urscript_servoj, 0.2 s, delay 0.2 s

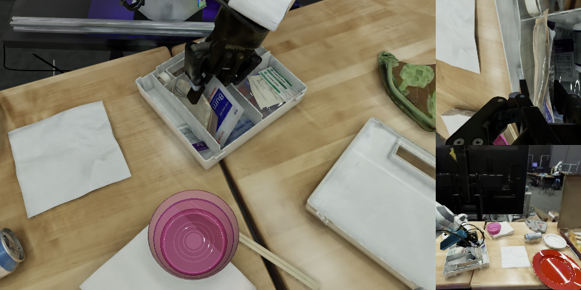R joints 0 -20 28 -157 -38 139 27, 395 98 73, 32 -43 -84, -39 75 -53, 32. Camera 729 113 554, -45 2 -89, 0 100 2
servoj([0.0014, -0.3466, 0.4832, -2.7471, -0.6555, 2.4345, 0.4713])
rq_move(163)

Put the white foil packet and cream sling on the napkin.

servoj([0.0021, -0.3273, 0.5111, -2.7565, -0.6743, 2.4663, 0.5210])
rq_move(255)
